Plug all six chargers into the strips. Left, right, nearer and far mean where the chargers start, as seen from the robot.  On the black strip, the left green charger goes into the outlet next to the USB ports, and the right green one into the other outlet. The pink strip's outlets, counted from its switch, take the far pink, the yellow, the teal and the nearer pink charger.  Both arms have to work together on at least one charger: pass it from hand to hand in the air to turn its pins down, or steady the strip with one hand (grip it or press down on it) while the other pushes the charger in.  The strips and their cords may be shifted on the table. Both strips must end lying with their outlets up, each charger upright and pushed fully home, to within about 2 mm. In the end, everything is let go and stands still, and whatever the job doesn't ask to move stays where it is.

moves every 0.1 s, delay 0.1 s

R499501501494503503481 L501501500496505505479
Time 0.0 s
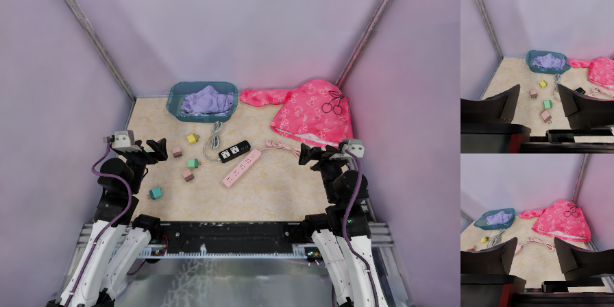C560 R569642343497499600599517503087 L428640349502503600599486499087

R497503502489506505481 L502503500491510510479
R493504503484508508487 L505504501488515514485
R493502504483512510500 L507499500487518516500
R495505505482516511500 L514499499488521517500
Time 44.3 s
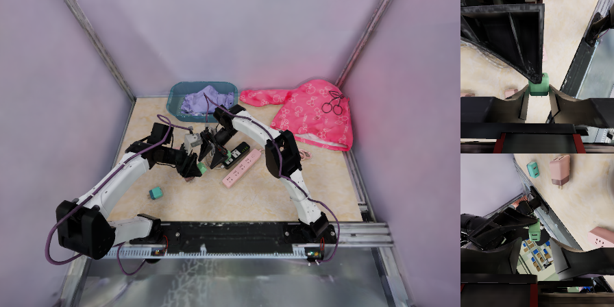C560 R470675342429544445556583494067 L466677336574565514545467417041

R510494506
R509495505
R507496504
R506497502
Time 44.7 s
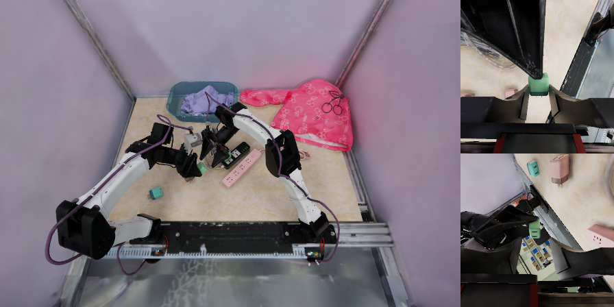C560 R472674343429544444556583494067 L466677336574565514545467417041

R504497501
R503497502
R502497501
R502497501
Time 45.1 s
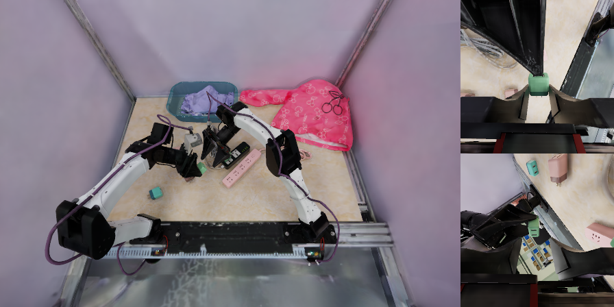C560 R472674343430544444556583495067 L466677336574565514545467417041

R501498500
hold
hold
hold
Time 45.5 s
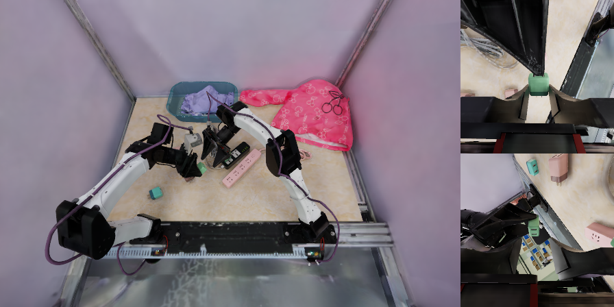C560 R473674343430544444556583495067 L466677336574565514545467417041

R496500499
R492502498499500500500
R489504495
R487506494
R485507491499500499492
R486508489498500499492
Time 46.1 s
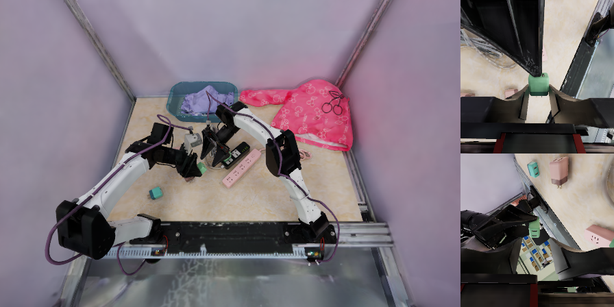C560 R471675343429544445555583496064 L466677336574565514545467417041

R487506489498500499494
R490505492
R491502493499501500485
R491501492499501500485
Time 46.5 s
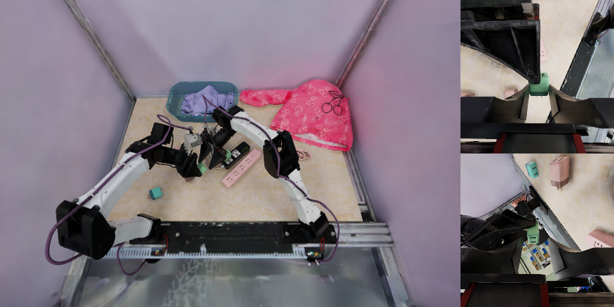C560 R469677341430544444555583495055 L466677336574565514545467417041

R491502490499501499489
R491497491
R494496492
R496495493 L501499501
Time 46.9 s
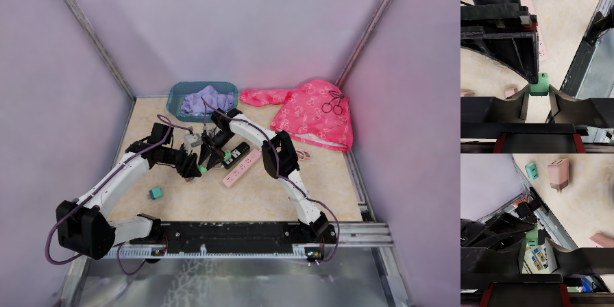C560 R467679340429543443556583493044 L466677336574566514546467418041

R497495495
R498494495
R498494495
R498494495
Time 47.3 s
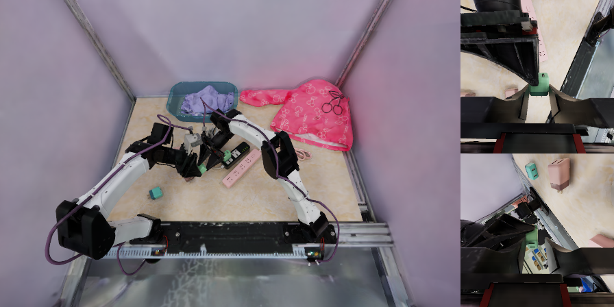C560 R467679340429543443556583493044 L466677336574566514546467417041

R499494496
R499494499
R500496501
R501499502
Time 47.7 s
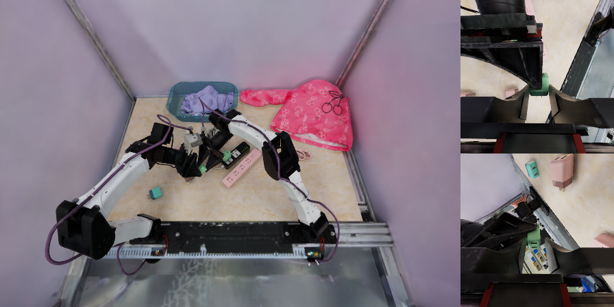C560 R466678338430544444556582494044 L466677336574566515546467417041

hold
hold
R500499499500500502500
R499499496501499503500
R498498494501499503500
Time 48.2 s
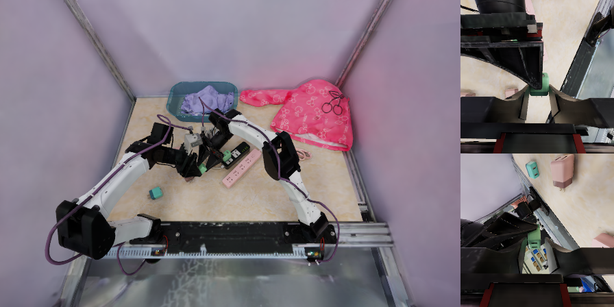C560 R466678338430544444556582494044 L466677336574566515546467417041

R497497495501499503500
R497496495
R497497496
R498498496
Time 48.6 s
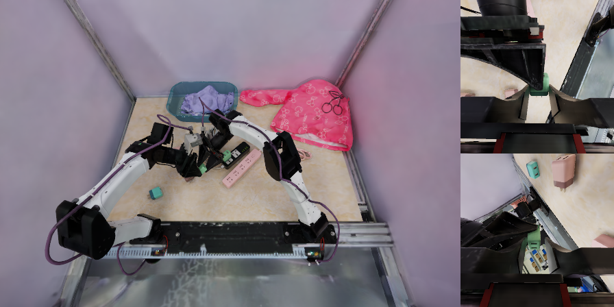C560 R466678338429544445555583496044 L466677336574565514545467417041

R499498497
R499498497
R499498497
R499498497
R499498498
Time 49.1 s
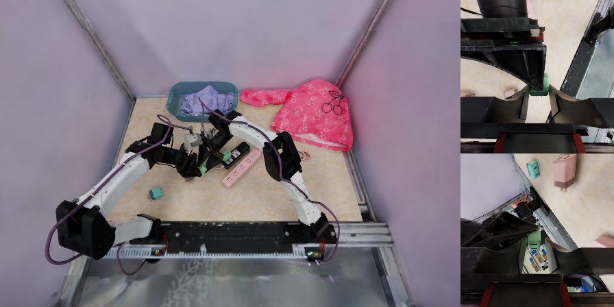C560 R466678337429544445555583496044 L466677336574565514545467417041

R500498499
R500497500
R500497500
R500497500
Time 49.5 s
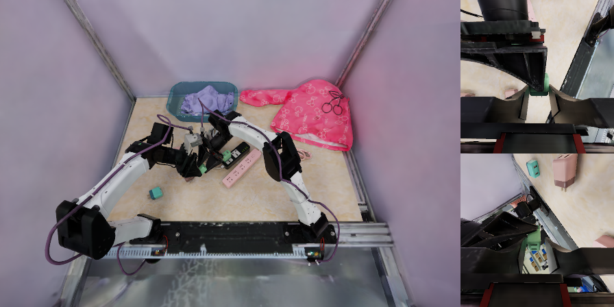C560 R465678337429544444555584496044 L466677336574565514545467417041

R500498500
hold
hold
hold
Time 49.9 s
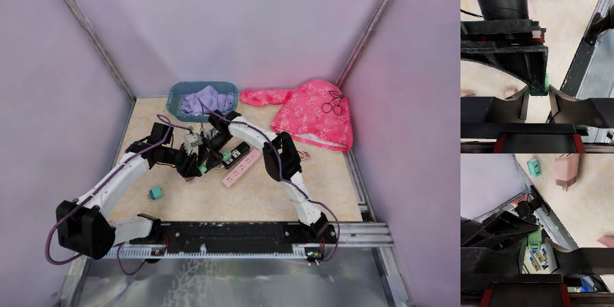C560 R465677337429543444554584496044 L466677336574565514545467417041

hold
hold
R500500500500500500469
R500500501500500500469
R500500501500500500478
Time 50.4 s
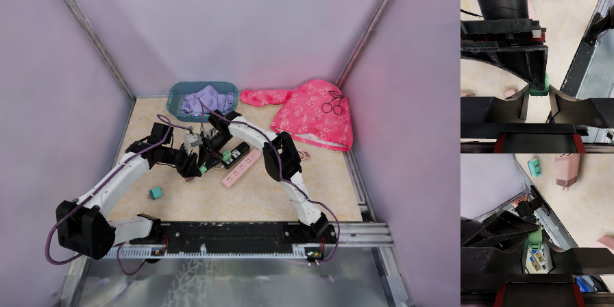C560 R465677337429542444554584495027 L466677336574565514545467417041

R500501501500500500486
R500501501500500500486
R500501501500500500486
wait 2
L500500500499500500517
L500500500500500500517
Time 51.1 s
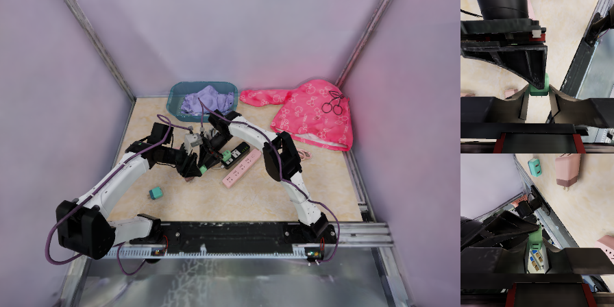C560 R465677337429542444554584495027 L466677336574565514545467417042

L500500500500500500515
hold
hold
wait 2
R511496509500501498490 L490497498499497501500
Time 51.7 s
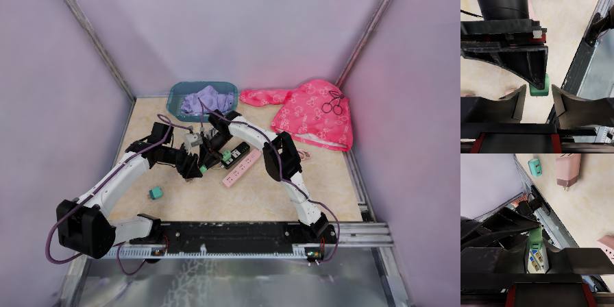C560 R465677337429542444554584495027 L466677336574565514545467417057

R522492518500503496490 L479494498498494502500
R527490522500503496490 L474492497497492503500
R530497525500508489490 L475492498496486504500
R529505521499511483490 L480494496495482506500
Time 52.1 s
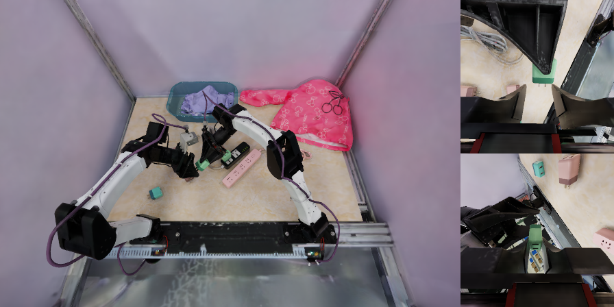C560 R471670344426543448553585494027 L461675337572567518551466421057

R526511518499514477490 L482500496493476508509
R525507516500516475490 L480505499491471511509
R526503518501518474490 L480512500489469512506
R528501520502519473490 L480518501488468512500
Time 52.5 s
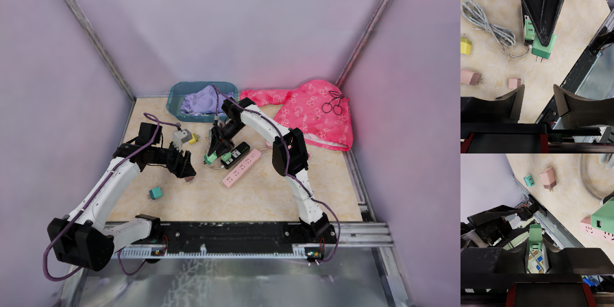C560 R477672349429555457566574487027 L457672337565571529567466433065

R528504523502520473490 L482521501488467512500
R529508524501521472490 L482522502489467512500
R527509525502521472490 L483522504491466512500
R527507525503521472490 L483522506492466513500
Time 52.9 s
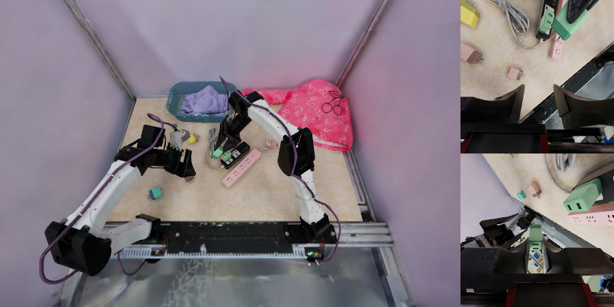C560 R484673356436570468577559476027 L455676336550579535583467456065

R526505525503521473490 L483523506492465513500
R527507524503522473490 L483523507493465513500
R527510523502522473490 L483525508493464513500
R528514523502523472490 L483528508492464513500
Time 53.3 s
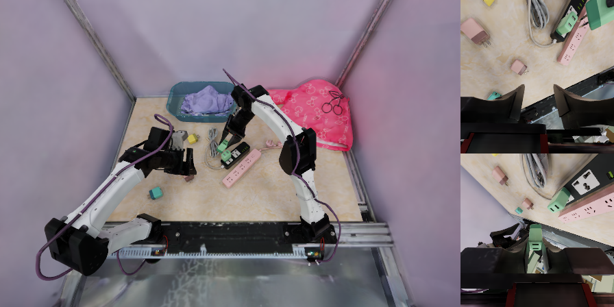C560 R490673362447583481582544464027 L454680337533586539594472481065

R526515523502523472490 L483529508492464513500
R526520523502523471490 L483528508493465514500
R525526521500523470490 L483527508494465514500
R525533520499523469490 L484525507494465514500
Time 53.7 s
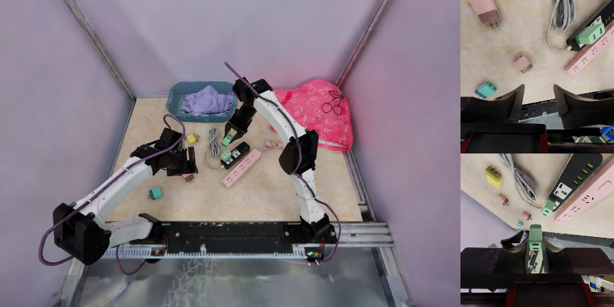C560 R494671369461592494581531451027 L453687338515592537598480509065

R524536517498523469490 L483522508495465514500
R523535514499523469490 L483519508495465515500
R520537510499521471490 L483518510497468514500
R518538507500518474490 L482518510498471514500
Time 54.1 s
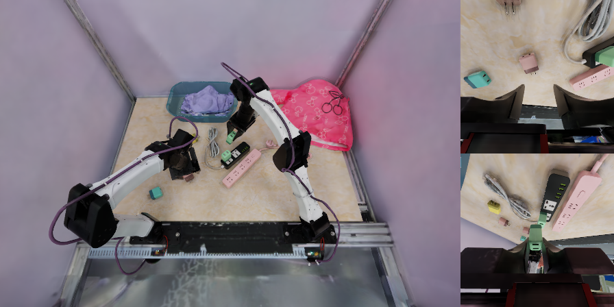C560 R498676373478597499576517438027 L452693339500595530594490533065

R516535507500515478490 L482515508499476512500
R512533506500511483490 L483509505501483511500
R509531504500507487490 L485502505503489509500
R507530502501505489490 L486499504503493508500
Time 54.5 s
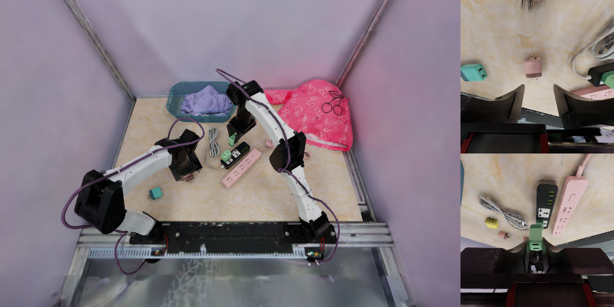C560 R500682374491600499570506429027 L451698341489596525586496551065

R504528501501503491490 L487499503503495508500
R502520503504503493490 L487499503503496508500
R501510506507503495490 L487499502502496508500
R502507505507503495490 L488499502502497508500
